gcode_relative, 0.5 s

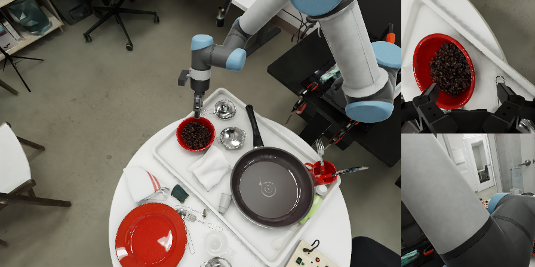R 438 -383 96, 34 29 -89, -69 -57 -45, 85. Camera 795 44 1017, -28 -33 -90, -74 67 -1

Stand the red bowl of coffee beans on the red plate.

G91 G1 X-0.4 Y-1.4 Z-14.9 A-0.3 B0.0 C0.0 S29.1
